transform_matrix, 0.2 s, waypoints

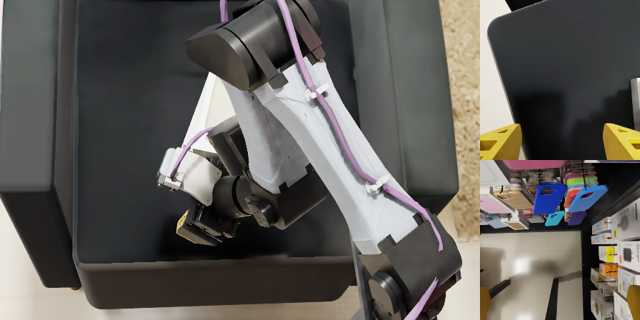R 274 -254 617, 47 0 -88, -1 -100 -1, 93. L -204 426 79, -52 22 -83, 38 92 0, 53. Camera -271 14 1236, 11 38 -92, 99 -9 8
right matrix: 0.883 -0.009 0.470 0.274 -0.011 -1.000 0.000 -0.254 0.470 -0.005 -0.883 0.617; gripper: 0.093
left matrix: -0.762 0.384 -0.521 -0.204 0.318 0.923 0.215 0.426 0.564 -0.002 -0.826 0.079; gripper: 0.053

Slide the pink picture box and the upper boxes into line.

right matrix: 0.882 -0.010 0.470 0.274 -0.011 -1.000 0.000 -0.254 0.470 -0.005 -0.883 0.617
left matrix: -0.763 0.384 -0.519 -0.203 0.320 0.923 0.212 0.436 0.561 -0.005 -0.828 0.079
